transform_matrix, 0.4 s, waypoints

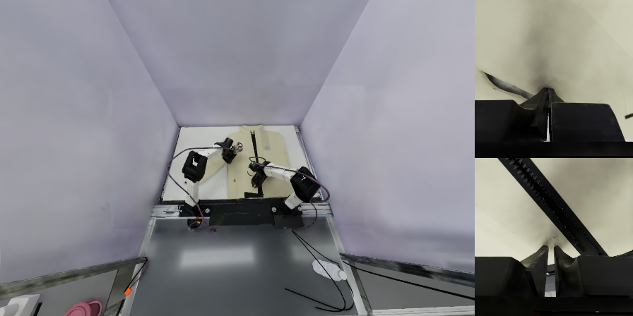R 165 -107 31, 4 2 -100, -63 -77 -4, 7. L 363 75 26, 17 -34 -92, -79 -61 8, 0. Camera -153 16 959, 51 0 -86, -1 -100 -1
right matrix: 0.775 -0.631 0.038 0.165 -0.632 -0.775 0.019 -0.107 0.017 -0.039 -0.999 0.031; gripper: 0.007
left matrix: 0.594 -0.786 0.170 0.363 -0.713 -0.613 -0.341 0.075 0.372 0.082 -0.925 0.026; gripper: 0.000

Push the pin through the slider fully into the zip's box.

right matrix: 0.801 -0.599 0.019 0.159 -0.599 -0.800 0.021 -0.111 0.003 -0.028 -1.000 0.029; gripper: 0.000
left matrix: 0.588 -0.783 0.205 0.373 -0.727 -0.622 -0.291 0.084 0.355 0.022 -0.935 0.017
